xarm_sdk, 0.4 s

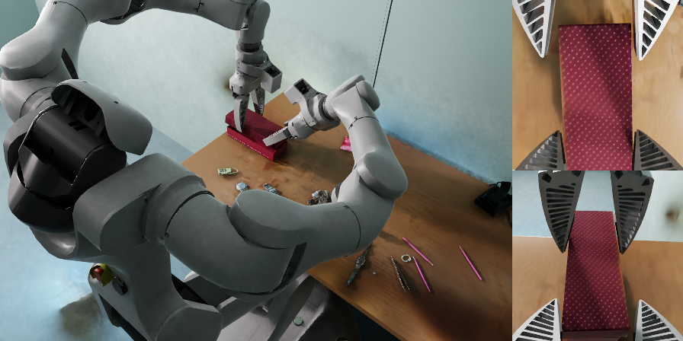R 584 174 79, 5 67 -74, 100 -2 5, 78. L 578 274 73, -1 0 -100, -100 -2 1, 73. Camera -224 -457 983, 52 46 -72, 66 -75 0
right.set_servo_cartesian([584.0, 173.6, 78.6, 176.4, -42.0, 91.5])
right.set_gripper_position(555)
left.set_servo_cartesian([578.1, 274.2, 72.5, 179.4, 0.2, -89.0])
left.set_gripper_position(517)

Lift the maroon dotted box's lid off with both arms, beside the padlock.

right.set_servo_cartesian([584.2, 171.9, 79.4, 176.4, -41.9, 91.4])
right.set_gripper_position(627)
left.set_servo_cartesian([577.9, 274.7, 72.4, 179.4, 0.3, -89.0])
left.set_gripper_position(493)
